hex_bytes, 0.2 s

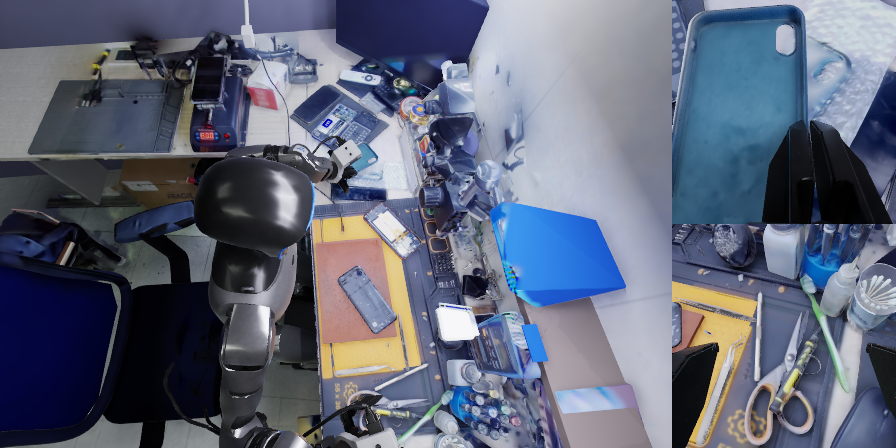R 91 643 -103, 73 61 32, 37 4 -93, 82. L 51 750 483, 63 68 38, 51 1 -86, 3. Camera 800, 0 92 40, 100 0 0

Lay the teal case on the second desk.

7F779F8308977C978300089577B75A89383B778FFF
